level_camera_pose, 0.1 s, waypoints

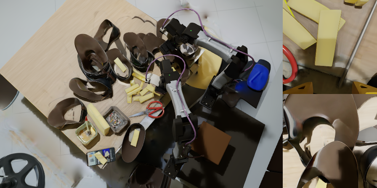R 156 1058 566, -25 93 28, 73 -1 68, 92. L 105 1145 349, -17 98 12, 34 -6 94, 33. Camera 1251, 0 97 26, 100 0 0
R539764392475593528573499568092 L526786337483598512534494594033

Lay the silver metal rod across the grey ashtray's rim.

R552761392475594525570499572093 L528783344483598513559500581032
